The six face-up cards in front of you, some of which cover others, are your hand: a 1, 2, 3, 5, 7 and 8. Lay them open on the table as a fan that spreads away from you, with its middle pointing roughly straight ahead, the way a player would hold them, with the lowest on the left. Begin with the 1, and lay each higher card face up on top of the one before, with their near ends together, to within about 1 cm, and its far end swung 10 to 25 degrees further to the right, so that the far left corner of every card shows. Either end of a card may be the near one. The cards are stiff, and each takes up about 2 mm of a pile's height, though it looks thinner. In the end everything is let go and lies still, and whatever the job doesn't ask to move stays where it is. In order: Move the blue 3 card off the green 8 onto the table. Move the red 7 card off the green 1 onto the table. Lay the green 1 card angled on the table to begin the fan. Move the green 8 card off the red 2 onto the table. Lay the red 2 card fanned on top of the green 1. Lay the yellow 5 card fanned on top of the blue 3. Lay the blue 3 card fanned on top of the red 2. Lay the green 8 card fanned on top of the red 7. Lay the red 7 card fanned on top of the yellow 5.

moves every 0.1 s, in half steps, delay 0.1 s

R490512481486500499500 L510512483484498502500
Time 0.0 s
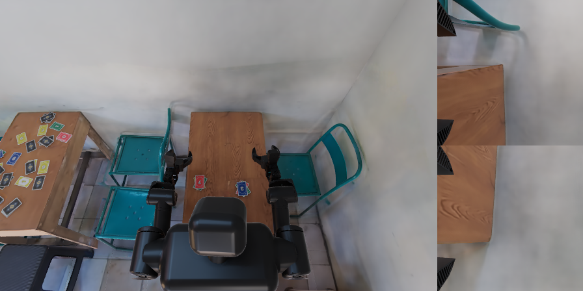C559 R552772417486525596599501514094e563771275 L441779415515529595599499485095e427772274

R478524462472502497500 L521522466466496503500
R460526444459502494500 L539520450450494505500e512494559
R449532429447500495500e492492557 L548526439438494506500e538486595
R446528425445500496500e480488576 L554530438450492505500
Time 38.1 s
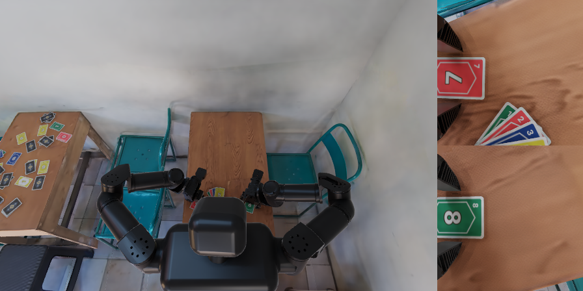C559 R533809343500600500594500466064e607713317 L461810346499600500593501464064e390711326

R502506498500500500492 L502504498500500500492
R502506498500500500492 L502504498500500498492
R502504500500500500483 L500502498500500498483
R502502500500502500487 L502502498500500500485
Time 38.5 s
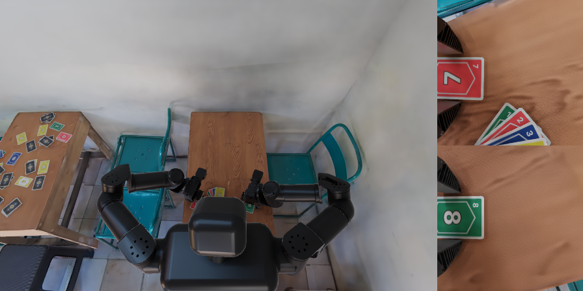C559 R533810343500600500594500467058e607714317 L461810346499600500593501464059e390712326

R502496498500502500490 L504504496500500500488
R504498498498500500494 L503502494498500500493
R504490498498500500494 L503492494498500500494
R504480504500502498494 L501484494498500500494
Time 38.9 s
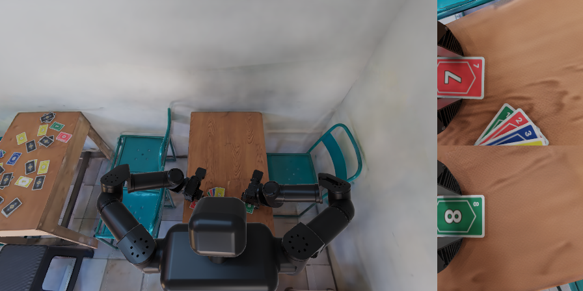C559 R533809342500600499594500466052e608713317 L461809346500600500593501464052e390711325

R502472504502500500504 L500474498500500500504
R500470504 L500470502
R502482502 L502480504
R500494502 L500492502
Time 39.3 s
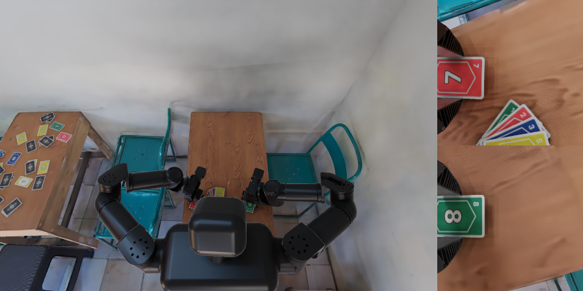C559 R533804343500600500594500466052e609712316 L461805345500600500593500464052e389709325

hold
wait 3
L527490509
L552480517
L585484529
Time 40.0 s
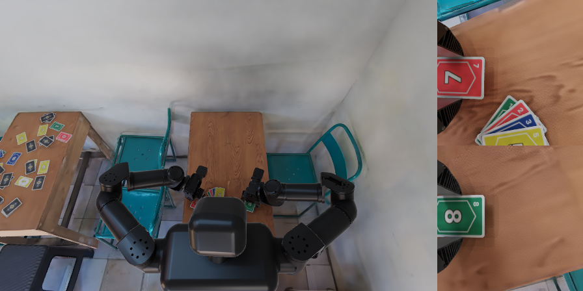C559 R533804343500600500594500466052e609711316 L465803346499600499593500464052e392709327

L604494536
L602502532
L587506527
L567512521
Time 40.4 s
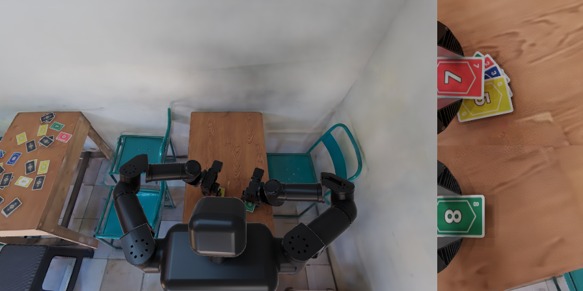C559 R533804343500600500594500466052e609711316 L484801352500600500593500464052e408710336

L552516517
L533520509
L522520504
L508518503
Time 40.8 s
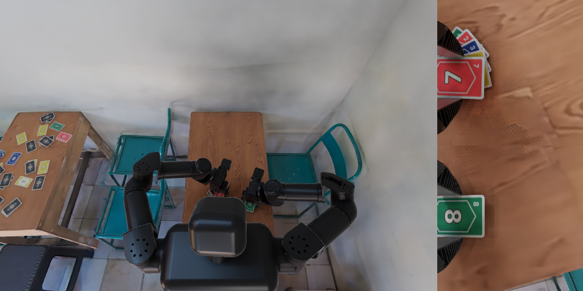C559 R533804343500600500594500466052e609711316 L494804356500600500593500464052e418712340

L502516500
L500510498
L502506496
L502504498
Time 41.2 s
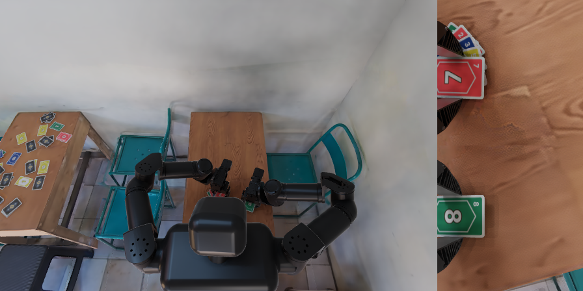C559 R533804343500600500594500466052e609711316 L494806356500600500593500464052e419713340

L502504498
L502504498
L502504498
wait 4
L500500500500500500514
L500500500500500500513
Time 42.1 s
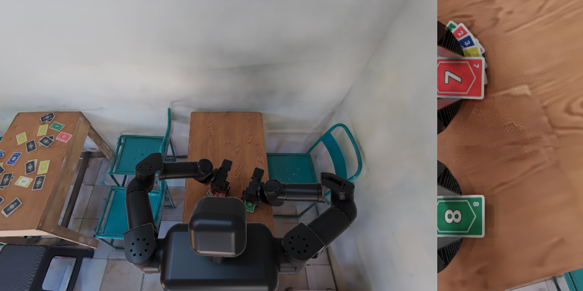C559 R533804343500600500594500466052e609711316 L494806356500600500593500464053e419713340

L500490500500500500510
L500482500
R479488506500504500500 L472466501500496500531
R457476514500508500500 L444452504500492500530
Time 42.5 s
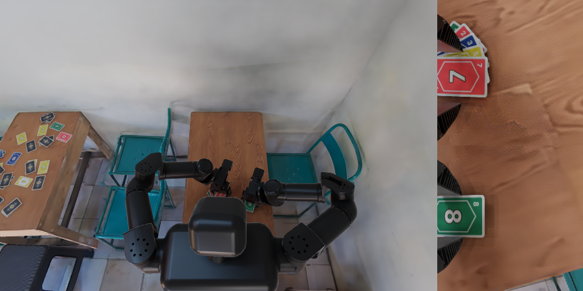C559 R533803343500600500594500465052e607712317 L493805355499600499593500464067e417712339

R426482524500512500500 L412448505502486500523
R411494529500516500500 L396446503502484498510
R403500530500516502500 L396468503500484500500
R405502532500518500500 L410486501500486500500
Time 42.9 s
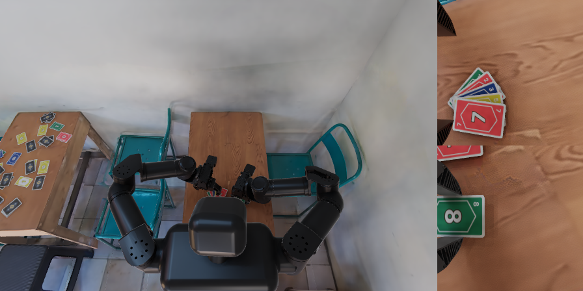C559 R518801348500600500590500456052e596715326 L475796356500600500597500474095e401707333

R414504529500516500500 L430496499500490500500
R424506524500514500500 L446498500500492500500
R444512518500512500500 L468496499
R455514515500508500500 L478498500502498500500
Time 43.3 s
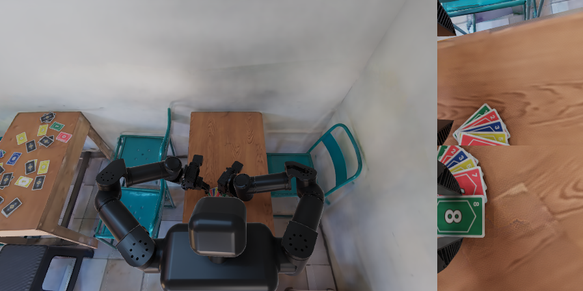C559 R502801353500600500584500447052e581720334 L462795356500600499598500481095e390705326

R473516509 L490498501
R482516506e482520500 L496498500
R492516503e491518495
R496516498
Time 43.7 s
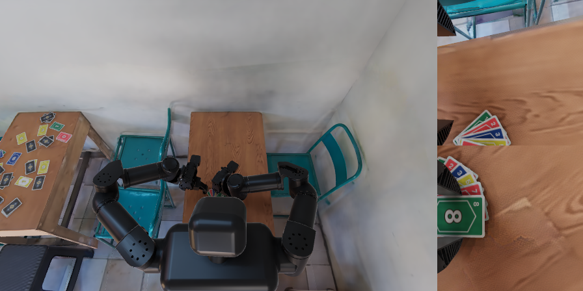C559 R497804355500600500583499444052e575723335 L460795356500600500598500481095e388705325

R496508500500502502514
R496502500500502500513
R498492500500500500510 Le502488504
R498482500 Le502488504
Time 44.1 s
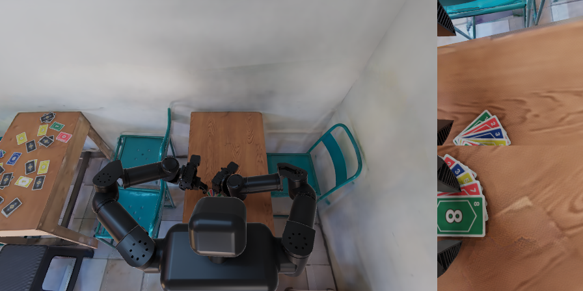C559 R496806355500600499582499443062e575724335 L460795356500600500598500482095e388705325

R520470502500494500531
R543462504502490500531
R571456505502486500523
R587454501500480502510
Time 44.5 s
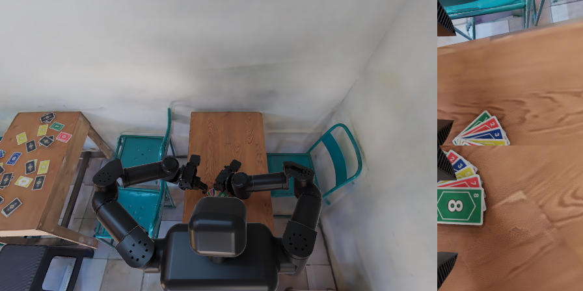C559 R503800355500600499586499448089e582720333 L460795356500600500598500482095e388704325

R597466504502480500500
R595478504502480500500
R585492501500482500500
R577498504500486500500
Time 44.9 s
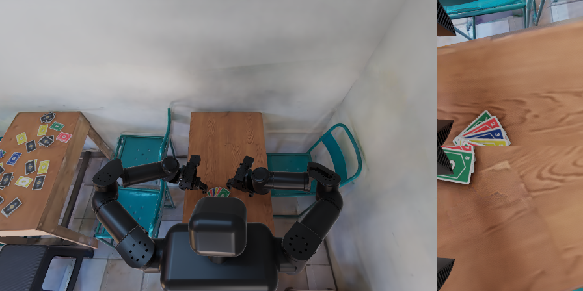C559 R522794355500600499593500462095e599712325 L460795356500600500598500482095e388704325

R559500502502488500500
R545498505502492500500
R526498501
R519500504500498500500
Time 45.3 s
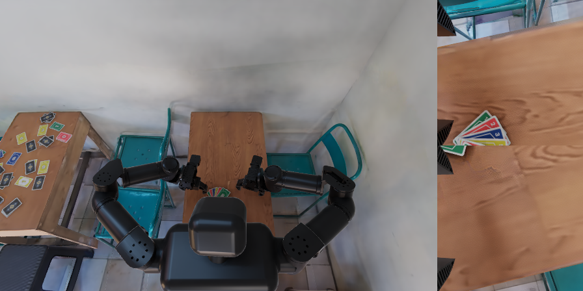C559 R533794355500600499595500470095e607709319 L460795356500600500598500482095e388704325

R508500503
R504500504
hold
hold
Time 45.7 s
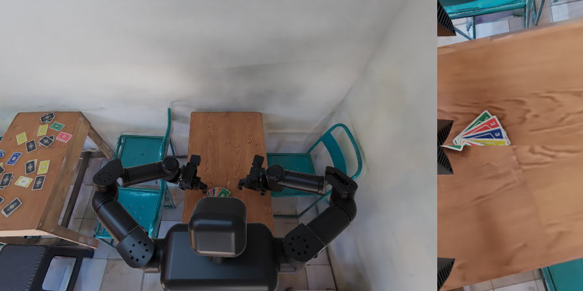C559 R535794355500600499596500471095e608708318 L460795356500600500598500482095e388704325

hold
hold
hold
hold
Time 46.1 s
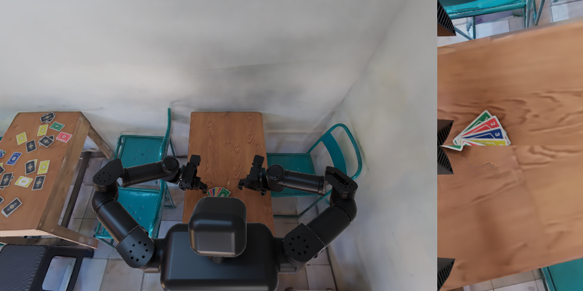C559 R535794355500600499596500471095e608708318 L460795356500600500598500482095e388704325

hold
hold
hold
hold
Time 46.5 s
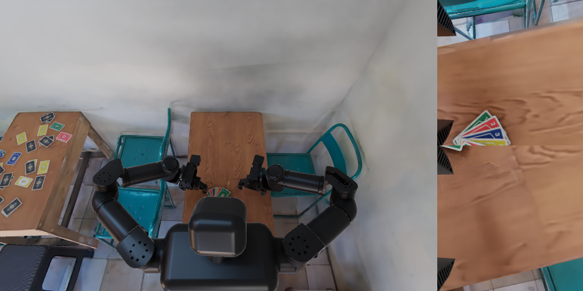C559 R535794355500600499596500471095e608708318 L460795356500600500598500482095e388704325

hold
hold
hold
hold
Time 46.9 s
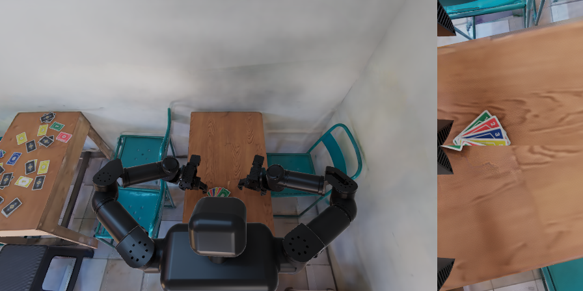C559 R535794355500600499596500471095e608708318 L460795356500600500598500482095e388704325

done
